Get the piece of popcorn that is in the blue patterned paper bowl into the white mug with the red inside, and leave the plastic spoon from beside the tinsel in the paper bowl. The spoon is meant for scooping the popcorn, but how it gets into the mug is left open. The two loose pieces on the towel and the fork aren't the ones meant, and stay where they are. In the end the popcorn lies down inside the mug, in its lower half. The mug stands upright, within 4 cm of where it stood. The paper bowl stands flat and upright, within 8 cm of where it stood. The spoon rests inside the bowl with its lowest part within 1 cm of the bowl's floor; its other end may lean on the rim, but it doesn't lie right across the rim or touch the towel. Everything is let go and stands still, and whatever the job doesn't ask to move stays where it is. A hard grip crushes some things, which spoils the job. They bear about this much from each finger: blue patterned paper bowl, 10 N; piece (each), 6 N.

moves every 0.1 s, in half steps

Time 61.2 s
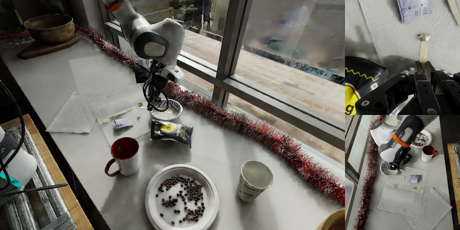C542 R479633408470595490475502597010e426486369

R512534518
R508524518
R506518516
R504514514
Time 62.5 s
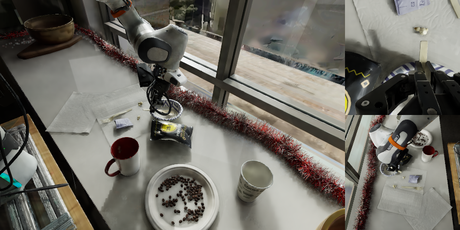C542 R480637410469595492475500597010e429490371

R498496498
R498496498
hold
hold
hold
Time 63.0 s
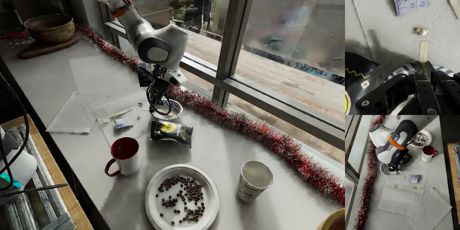C542 R480637410468594492475500597010e429490371

R500498498500500498517
R500498498500500498517
R500498498500500498517
R500498498500500498507
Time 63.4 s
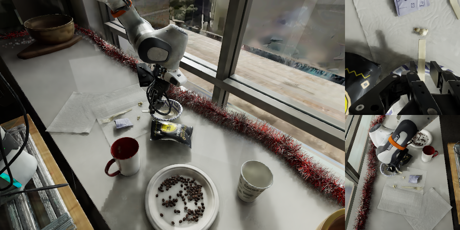C542 R480637410468594492475500597027e429490371

hold
hold
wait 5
R498494498
R500488500
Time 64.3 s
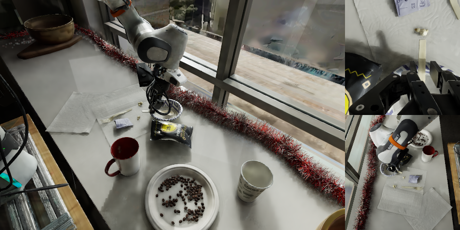C542 R480636410469595492475500597027e428489371

R500464500
R500442500
R498406498498500500524
R494378496498500502524
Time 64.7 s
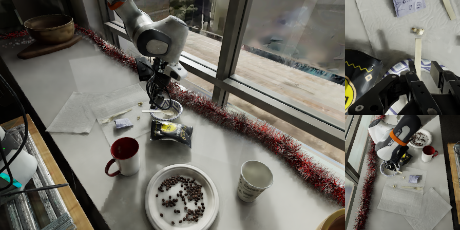C542 R481629411470595493475499597034e426485368

R492366494496500502522
R492366492496500502511
R490396490
R490426488
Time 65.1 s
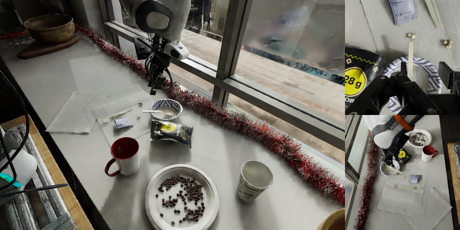C542 R481610412470595494474498597050e420477361

R490462488494502502500
R492486488492502502500
R494498490492502500500
R498500492492500500500
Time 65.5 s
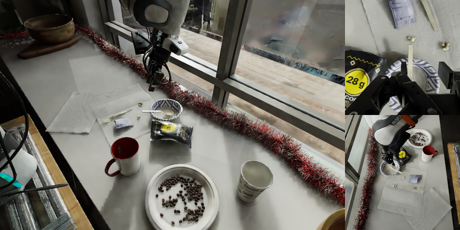C542 R480607411469595494475498597050e418475359

R498498494494500500500
R502498494494502500500
R500498496
R502498498
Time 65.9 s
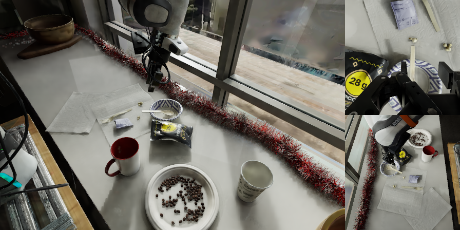C542 R480607410470595492475500597050e418475359

hold
R502496502
R504498502
R504498504
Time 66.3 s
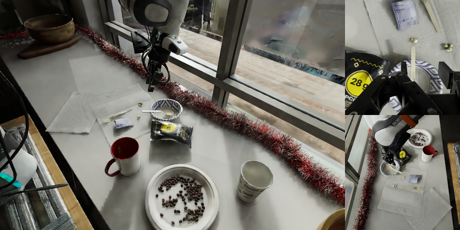C542 R480607410469595492475500597050e418475359

R504500502
hold
hold
hold
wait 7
